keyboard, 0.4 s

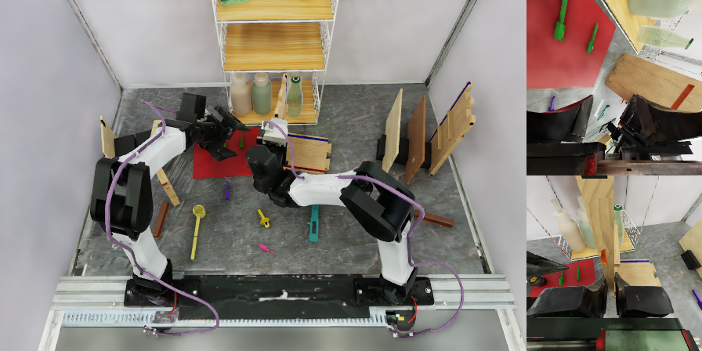R 20 812 587, 19 13 97, 98 0 -19, 12. L -93 830 599, 51 71 49, 54 -71 45, 82. Camera 955, -2 87 50, 100 3 0

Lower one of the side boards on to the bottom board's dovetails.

R> f6 w1 x12
